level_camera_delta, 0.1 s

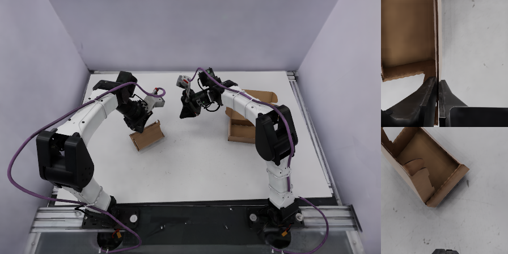R -39 730 499, -85 53 -2, 13 24 96, 0. L -197 721 423, 36 93 10, 55 -13 -82, 1. Camera 862, 0 86 51, 100 0 0

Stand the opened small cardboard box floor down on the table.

R467512523490499508500 L500500500500500500499
